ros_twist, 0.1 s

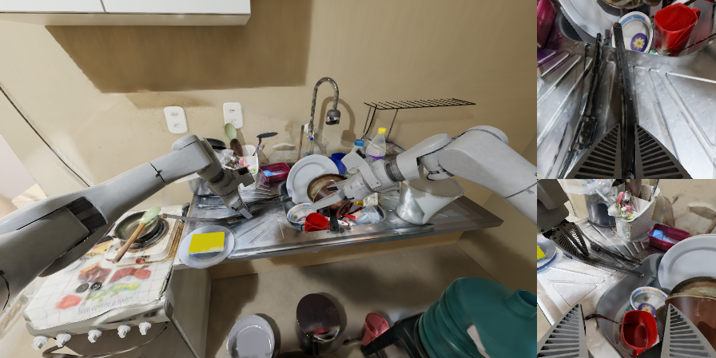R 587 -162 132, 45 54 -71, 77 -64 0, 117. L 625 105 23, 25 -33 -91, -91 -40 -11, 16. Base. Camera 53 26 567, 83 0 -55, -1 -100 -1

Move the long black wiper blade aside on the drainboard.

right_twist: {linear: {x: 0.000, y: 0.000, z: 0.000}, angular: {x: 0.00, y: 0.00, z: 0.00}}
right_gripper: {position: 0.118}
left_twist: {linear: {x: 0.005, y: -0.003, z: 0.010}, angular: {x: -0.03, y: -0.03, z: 0.00}}
left_gripper: {position: 0.028}
cmd_vel: {linear: {x: 0.000, y: 0.000}, angular: {z: 0.00}}
